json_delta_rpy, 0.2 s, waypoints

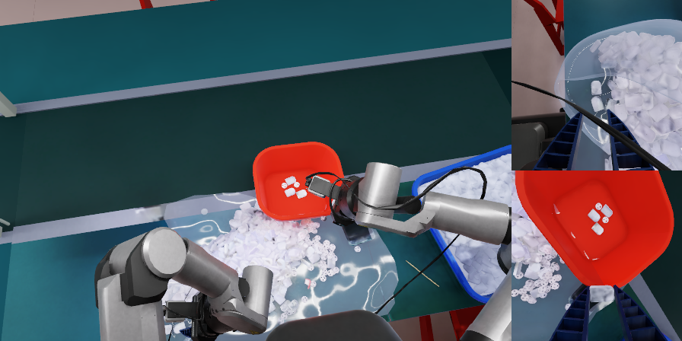R 428 -223 165, 35 2 -94, 79 -54 28, 30. L 205 212 94, 1 64 -77, 99 -9 -7, 30. Camera 120 49 1102, 42 -7 -91, -17 -99 0

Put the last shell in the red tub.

{"right": {"position": {"x": 1.8, "y": 0.7, "z": -2.4}, "rotation": {"roll": 0.5, "pitch": 0.0, "yaw": -0.5}, "grip": 0.20}, "left": {"position": {"x": 0.2, "y": 0.2, "z": 0.0}, "rotation": {"roll": 0.1, "pitch": 0.0, "yaw": -0.1}, "grip": 0.29}}
